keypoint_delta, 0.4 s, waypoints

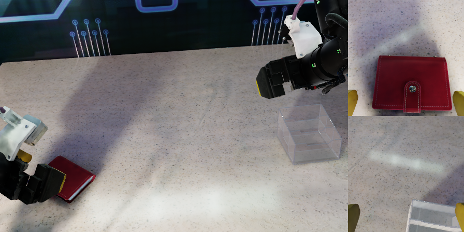R 219 345 490, -18 74 64, 96 -1 29, 96. L -270 432 352, 36 72 59, 86 -1 -51, 96. Camera 495, -2 66 75, 100 4 0

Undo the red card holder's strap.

R490435495535558370533563377 L499497497503500494506500499
